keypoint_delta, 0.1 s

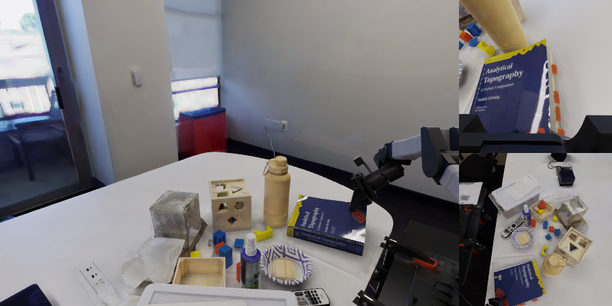R 427 541 817, -74 65 17, 43 26 86, 45. Camera 619, -1 37 93, 100 2 0

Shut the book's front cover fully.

R500504500497499494500502503
